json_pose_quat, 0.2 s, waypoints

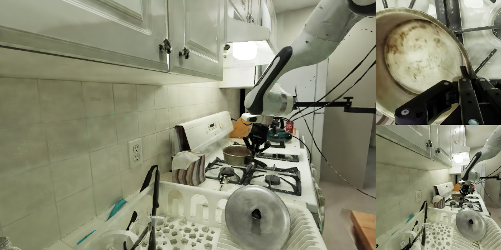R 490 -349 105, 17 -5 -98, -97 17 -18, 4. Camera 362 529 401, 47 -87 -17, -88 -48 -2
{"arm": {"position": [0.490, -0.349, 0.105], "rotation": [0.052, -0.642, 0.762, -0.074], "gripper": 0.004}}

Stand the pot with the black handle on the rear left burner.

{"arm": {"position": [0.524, -0.376, 0.101], "rotation": [0.057, -0.660, 0.746, -0.062], "gripper": 0.000}}
